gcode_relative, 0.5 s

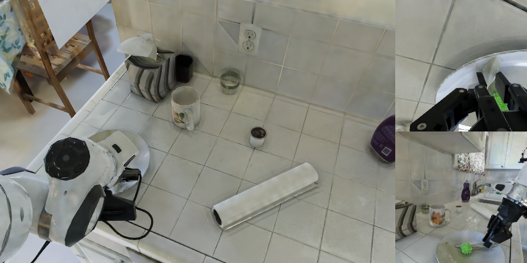R 498 164 37, 41 16 -90, -38 93 0, 19. Camera 160 -187 760, 59 23 -77, 36 -93 0

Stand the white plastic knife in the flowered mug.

G91 G1 X0.7 Y0.0 Z12.7 A-0.6 B-0.1 C0.4 S0.2
